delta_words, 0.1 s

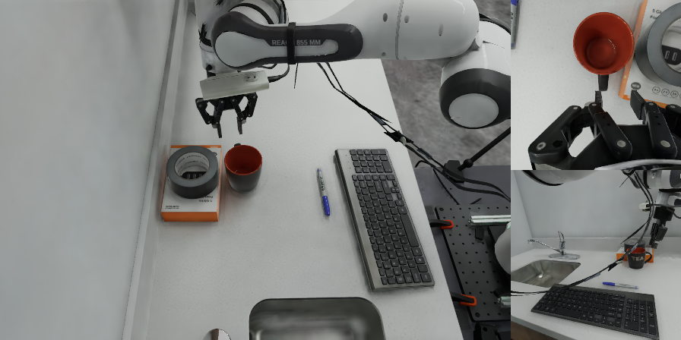R -62 759 669, 4 97 -24, -97 -2 -24, 41. Camera 865, 0 81 59, 100 0 0

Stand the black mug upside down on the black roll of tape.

R right 15 up 7 near 3 tipaway 4 close 1
